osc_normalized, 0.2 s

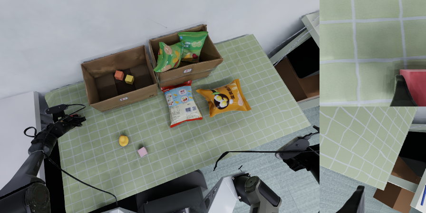R 139 -455 254, 49 -50 -71, 45 -56 70, 100. L 478 372 17, 44 1 -90, 2 -100 0, 33. Camera 236 3 763, 25 -7 -97, -26 -97 0

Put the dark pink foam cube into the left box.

[0.000, 0.000, 0.000, 0.000, 0.000, 0.000, -1.00, -0.001, 0.003, 0.086, -0.005, 0.002, -0.001, 0.54]
